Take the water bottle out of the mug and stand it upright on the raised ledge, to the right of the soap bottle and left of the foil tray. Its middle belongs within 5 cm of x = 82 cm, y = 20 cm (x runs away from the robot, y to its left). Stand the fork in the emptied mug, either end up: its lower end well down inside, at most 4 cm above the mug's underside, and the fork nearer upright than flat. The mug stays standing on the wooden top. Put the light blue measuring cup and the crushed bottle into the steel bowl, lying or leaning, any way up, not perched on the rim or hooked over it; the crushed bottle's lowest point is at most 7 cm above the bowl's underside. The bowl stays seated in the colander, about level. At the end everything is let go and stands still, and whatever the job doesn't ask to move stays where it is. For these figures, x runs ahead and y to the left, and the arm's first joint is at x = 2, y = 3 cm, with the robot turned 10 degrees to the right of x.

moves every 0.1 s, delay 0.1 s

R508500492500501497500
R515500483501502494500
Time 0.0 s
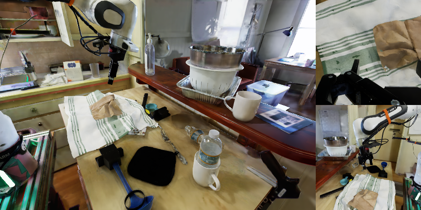C528 R441565430468595494475498597088e377461359

R524500473501502490500
R530500464501503487500
R531498459501503486500
R530497458501502485500
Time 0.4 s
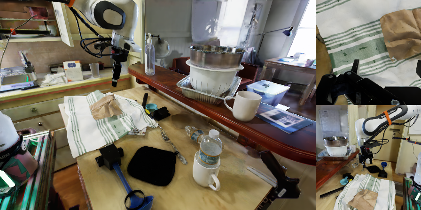C528 R449566424476597495479500598088e375461357

R529496458502502485500
R528497458502502485500
R528497458502502485500
R528497458501502485500
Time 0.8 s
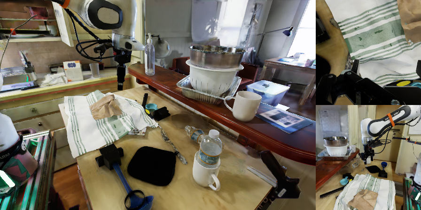C528 R459565413490599497482501598088e370461354

R528497459501502485500
R528497459501501485500
R528497459501501485500
R528497459501501485500
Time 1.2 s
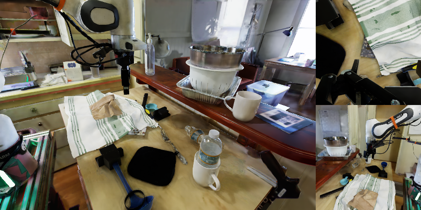C528 R469565402503600499486502599088e366460351

R528497459501502485500
R528497460501502485500
R528497460500502485500
R528497460500501485500
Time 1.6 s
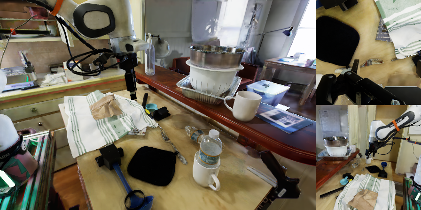C528 R479566391517598499490502599088e363461350

R528497460500501485500
R528497460501501486500
R527496460501502486500
R528496461500502486500
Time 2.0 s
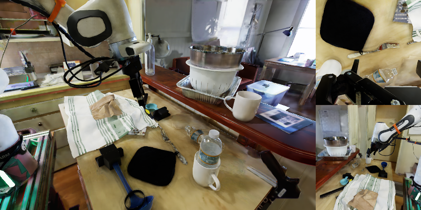C528 R488565380531595500493502600088e363461349

R528497461500502486500
R529498462500501486500
R530499462500501486500
R531501462500501486500
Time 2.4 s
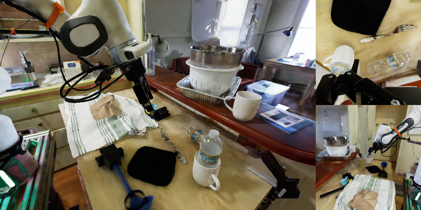C528 R497564369544590500497502600088e364461349

R532501462500502487500
R533502463500502487500
R534502463499502487500
R534502463499502487500
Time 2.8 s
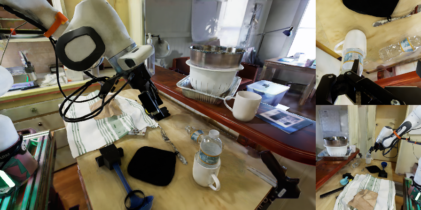C528 R507564357558582499501501600088e371461349

R535504464500502487500
R536505468501502488500
R529504478501502492500
R529507485501502494500
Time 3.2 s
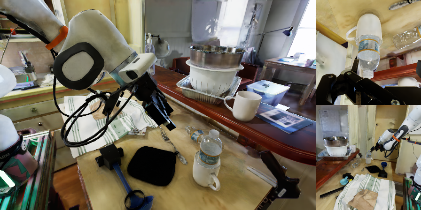C528 R514565347565576497503501600088e378461349

R528507490501501494500
R528506491501501494500
R525507491500501495500
R522507493500501497500
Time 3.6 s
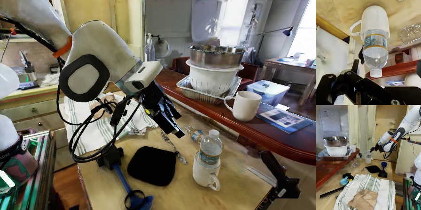C528 R520568344569572498504499600088e387462349

R519506497
R517505499
R515504499
R515505499
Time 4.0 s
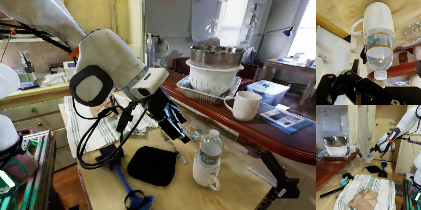C528 R523570343569572497505499600088e391464349

R514505500
R513504499
R511502500
R509500499
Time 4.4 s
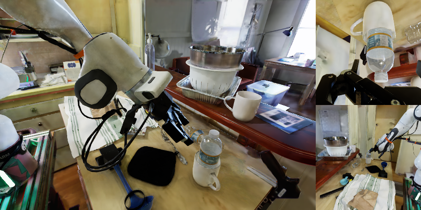C528 R525572343569572497505499600088e394464349

R507498499
R506497499
R506497499
R506497499
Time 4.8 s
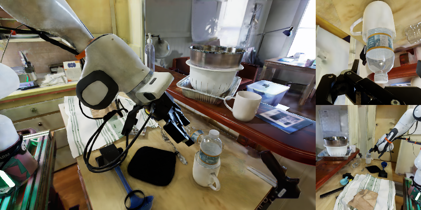C528 R526572343569572497505499600088e394465349

R505498499
R504500499
R502501499
hold
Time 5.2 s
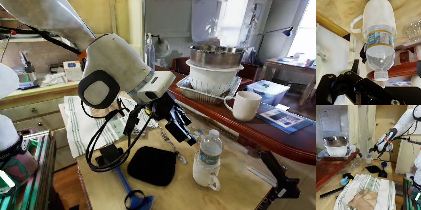C528 R527571343570572497504500600088e395465349

hold
hold
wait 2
R507503500
R516507500
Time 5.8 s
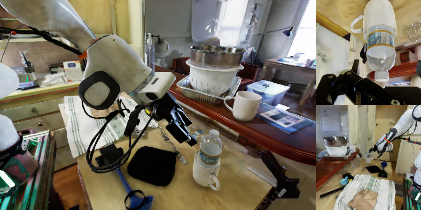C528 R527572343570571497504500600088e397465348

R524515499
R529522499
R530526499
R528526498
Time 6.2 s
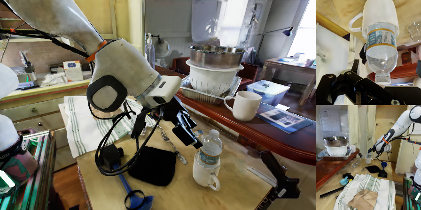C528 R534577343570572497504500600088e404468348

R525522498
R521517499
R517513499
R514510499
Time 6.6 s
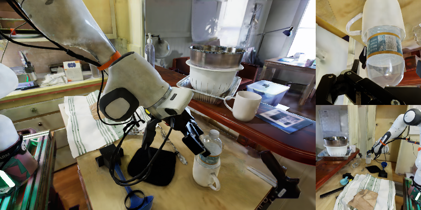C528 R539582342570572497504500600088e410472348

R512508499
R510507499
R509506499
R509506500
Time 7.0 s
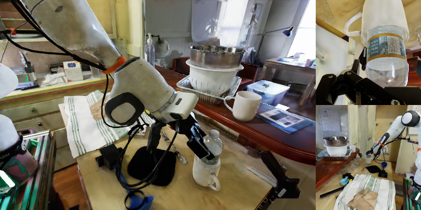C528 R542584342570572497504500600088e414474347

R508505500
R506504500
R504502500
R502501499
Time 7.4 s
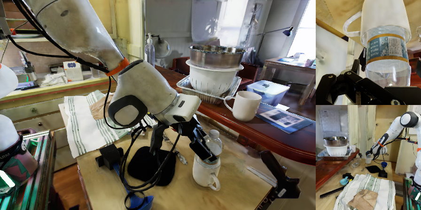C528 R543586342570572497504500600088e415475347

hold
hold
hold
R501500500500500499460
R500500500500500499460
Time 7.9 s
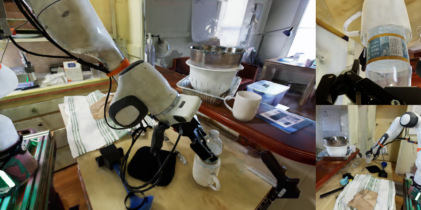C528 R544585342570571497504500600081e416476347

R500501500500500499460
R500501500500500500460
R499500500500500500460
R499501500500500500460
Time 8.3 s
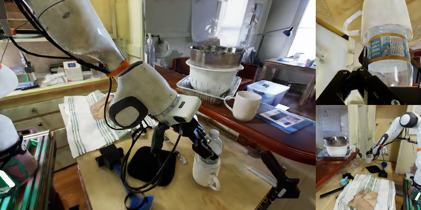C528 R544586342571571497504500600063e416476347

R499501500500500500460
R499501500500500500460
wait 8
R499493500
R499485500
R499469500
R499454500
R499437500
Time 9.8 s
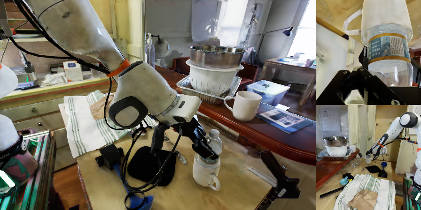C528 R544584342571571497504500600062e414474348

R498426500
R497421500
R496421501
R494423504
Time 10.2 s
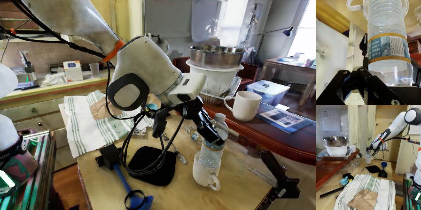C528 R545566342571570497504500600062e405469348

R493425507500499501490
R485433521500496501490
R478439534500494501490
R473456543499492501490
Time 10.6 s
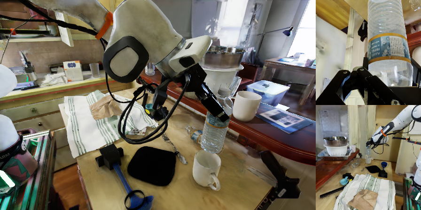C528 R543549346571571499501500600062e394465350

R469470546499491501490
R466481546498491501490
R472487532498493501490
R472488530498493501490
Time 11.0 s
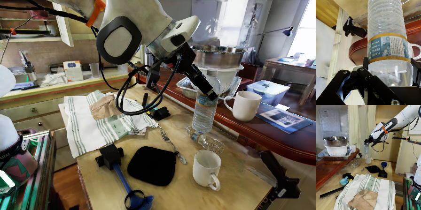C528 R536544361570571505492501600062e386462352

R472486531498493501490
R470485537498492501490
R474485530498494501490
R473484532498493500490
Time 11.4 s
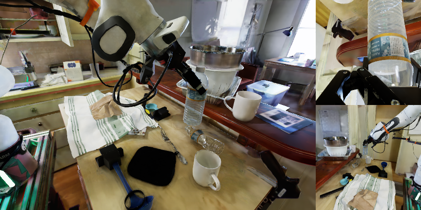C528 R531544370569572509486501599062e382462352

R472484533498493500490
R470485537497492500490
R475485528498494500490
R474485529498494500490
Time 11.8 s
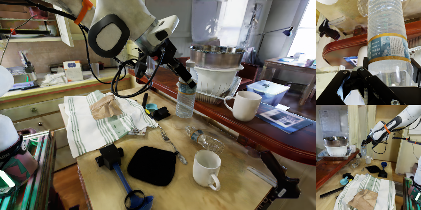C528 R526544381568572513479502598062e378461353

R473485530497493501490
R478486523498495501490
R477485527498494500490
R477485530498494500490
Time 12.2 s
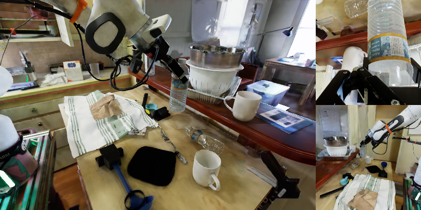C528 R521543390567573517473503596062e375461354

R475486536498493500490
R474486540498492500490
R474485542498492500490
R475485542498493500490
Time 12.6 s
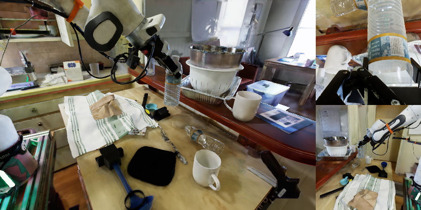C528 R515543402565573522465504593062e372461354

R477485541498493500490
R479486541499494500490
R482486541499494500490
R484486542499494500490
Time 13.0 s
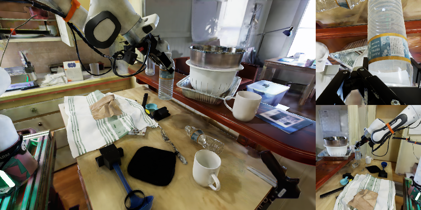C528 R509543415563573527456504590062e371461355

R487485544499494500490
R490485545500495500490
R494486547500495500490
R497488548500495500490
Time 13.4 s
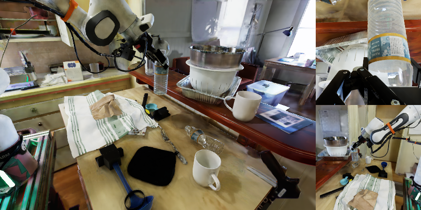C528 R504542428560573531450505586062e372461357

R500489549500495500490
R501490549500495500490
R503490550501495500490
R504489550501495500490
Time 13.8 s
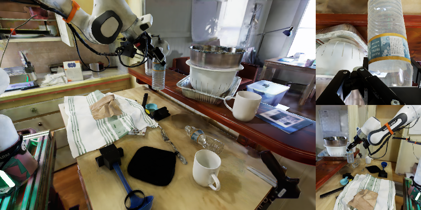C528 R502542443558573536444505583062e376461359

R506489550501495500490
R507489551501495500490
R508489551501495500490
R509490551501496500490
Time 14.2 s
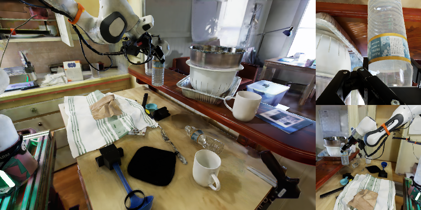C528 R502542457555573540438504578062e383463362

R511490551501496500490
R512490551502496500490
R513489552502496500490
R513489552502496500490
